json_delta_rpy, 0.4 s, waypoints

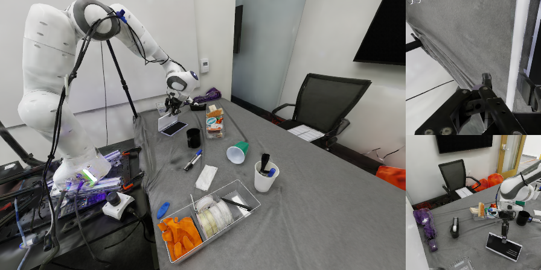R 451 304 122, -48 47 -75, 32 -70 -64, 34. Camera 292 -648 553, 33 75 -57, 90 -44 -6

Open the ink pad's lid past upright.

{"arm": {"position": {"x": -36.7, "y": 52.2, "z": -8.7}, "rotation": {"roll": -0.8, "pitch": -0.9, "yaw": -0.4}}}
